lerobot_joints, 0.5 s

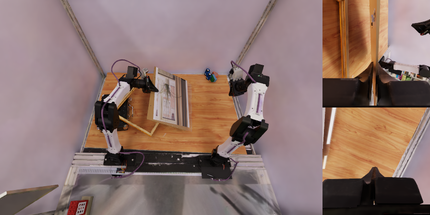R joints -21 97 104 -70 -22 -35, 364 -400 238, 53 20 -83, 33 -94 -1, 0. L joints -12 111 94 -32 52 -34, 412 68 211, 23 -86 -46, -12 -49 86, 6. Camera -167 14 959, 51 2 -86, 1 -100 -2
{"right_j1.pos": -20.9, "right_j2.pos": 97.3, "right_j3.pos": 104.2, "right_j4.pos": -70.0, "right_j5.pos": -22.0, "right_j6.pos": -35.4, "right_grip.pos": 0, "left_j1.pos": -12.0, "left_j2.pos": 110.7, "left_j3.pos": 94.2, "left_j4.pos": -32.0, "left_j5.pos": 52.4, "left_j6.pos": -34.1, "left_grip.pos": 6}

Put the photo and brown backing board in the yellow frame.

{"right_j1.pos": -20.9, "right_j2.pos": 97.3, "right_j3.pos": 104.2, "right_j4.pos": -70.0, "right_j5.pos": -22.0, "right_j6.pos": -35.4, "right_grip.pos": 0, "left_j1.pos": -8.0, "left_j2.pos": 121.4, "left_j3.pos": 123.4, "left_j4.pos": -87.5, "left_j5.pos": 51.0, "left_j6.pos": 4.6, "left_grip.pos": 0}
